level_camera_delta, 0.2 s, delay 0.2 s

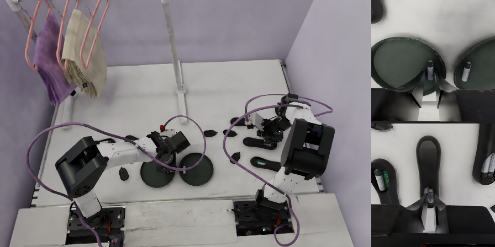R 333 928 456, -32 94 6, 17 -1 99, 9. L -84 946 341, 0 96 28, 100 0 2, 21. Camera 967, -1 86 50, 100 1 0

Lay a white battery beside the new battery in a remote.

R500500500500500500515 L500500500500500500479
